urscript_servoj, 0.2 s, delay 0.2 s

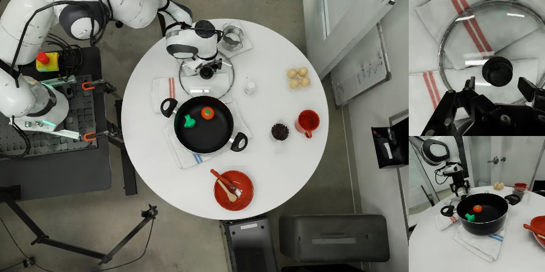R joints 31 52 -19 -103 26 150 97, 613 115 75, -1 -2 -100, 98 -19 0, 70. Camera 536 -423 1444, 3 19 -98, 99 -13 0
servoj([0.5333, 0.9027, -0.3391, -1.8057, 0.4466, 2.6194, 1.6917])
rq_move(42)

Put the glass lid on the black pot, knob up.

servoj([0.5034, 0.9728, -0.3097, -1.7442, 0.4664, 2.6410, 1.6882])
rq_move(43)
